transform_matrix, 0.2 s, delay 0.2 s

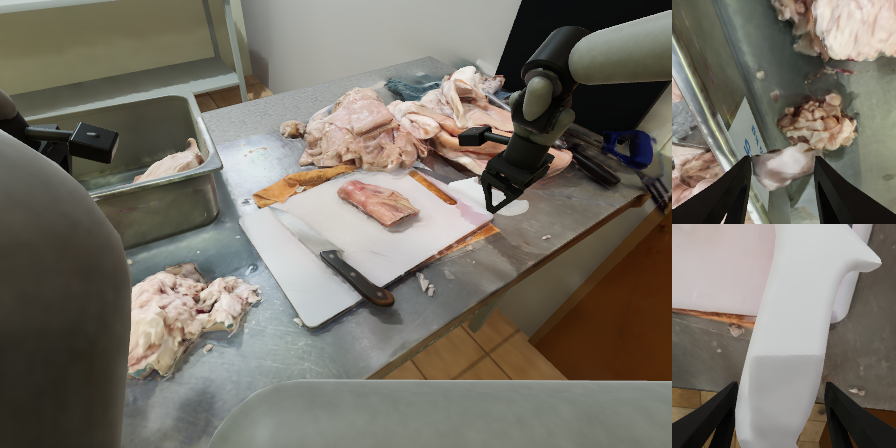R 507 -247 99, 0 -1 -100, 65 -76 1, 54. L 392 431 187, 3 2 -100, -98 -19 -4, 39. Base. Camera 63 59 502, 69 -1 -73, 0 -100 2
right matrix: 0.762 0.648 0.002 0.507 0.648 -0.762 -0.008 -0.247 -0.004 0.008 -1.000 0.099; gripper: 0.054
left matrix: 0.192 -0.981 0.033 0.392 -0.981 -0.192 0.019 0.431 -0.012 -0.036 -0.999 0.187; gripper: 0.039
base: 0.000 0.000 0.000

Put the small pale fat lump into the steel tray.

right matrix: 0.760 0.649 -0.020 0.461 0.650 -0.760 0.026 -0.154 0.002 -0.033 -0.999 0.096; gripper: 0.013
left matrix: 0.185 -0.980 0.077 0.472 -0.982 -0.183 0.037 0.402 -0.022 -0.083 -0.996 0.212; gripper: 0.034
base: 0.000 0.000 0.001
